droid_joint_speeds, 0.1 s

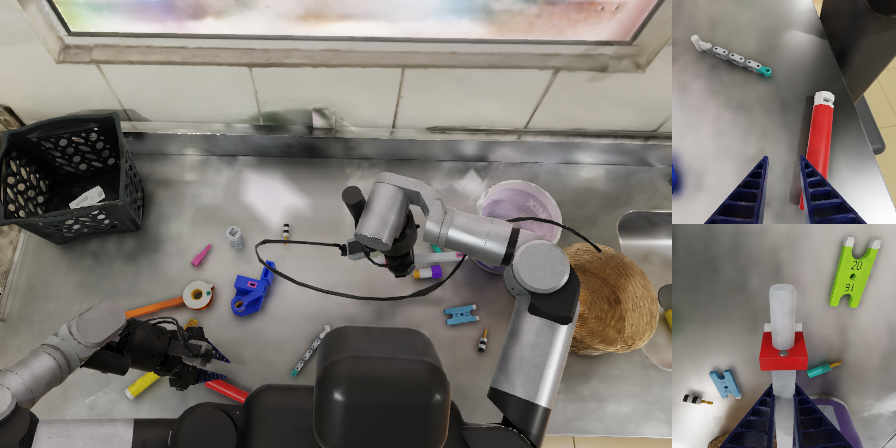R joints -105 -45 81 -91 -95 96 -114, 394 -127 120, 2 -20 -98, 100 8 1, 16. L joints 91 103 57 -122 -29 -52 32, 156 253 67, -11 -74 -67, -99 16 -1, 28. Camera 7 32 1181, 40 0 -92, 3 -100 1

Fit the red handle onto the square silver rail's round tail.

[0.00, 0.00, 0.00, 0.00, 0.00, 0.00, 0.00, 1.00, 0.07, 0.17, 0.01, -0.28, -0.42, 0.08, 0.00, 0.72]
